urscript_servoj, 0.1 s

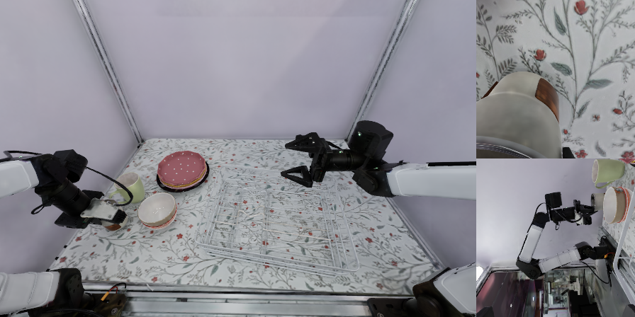R joints 24 86 43 42 -67 91, 269 -112 267, 0 100 -1, -2 -1 -100, 91. L joints 12 71 45 -59 1 109, 199 442 86, 11 1 -99, -99 12 -10, 6. Camera -93 8 579, 77 2 -64, 2 -100 -1
servoj([0.4177, 1.4998, 0.7546, 0.7252, -1.1631, 1.5805]) # right
rq_move(8) # right
servoj([0.2109, 1.2382, 0.7903, -1.0281, 0.0169, 1.9010]) # left
rq_move(240) # left

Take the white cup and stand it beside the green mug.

rq_move(6) # right
servoj([0.2064, 1.2474, 0.7624, -1.0627, 0.0196, 1.8962]) # left
rq_move(255) # left
